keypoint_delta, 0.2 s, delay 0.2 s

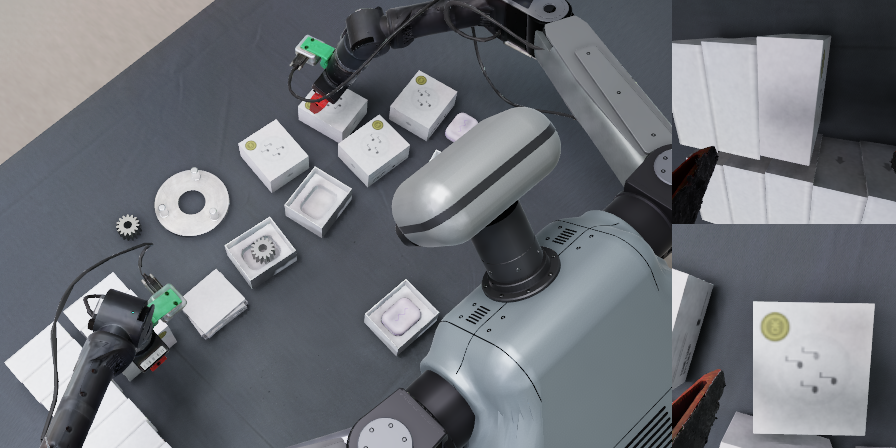R -14 1299 890, -28 94 19, 56 0 83, 91. L -314 1245 391, -18 97 18, 68 25 -68, 91. Camera 1390, 0 90 43, 100 0 0

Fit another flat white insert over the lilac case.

R500500500497500496503500504 L520542554570480511575518513
